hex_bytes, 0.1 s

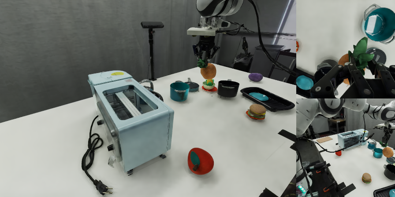R 291 235 777, 0 100 -2, -71 1 70, 30. Camera 458, -1 50 86, 100 2 0

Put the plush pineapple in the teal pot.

87A86080680380171FFF7
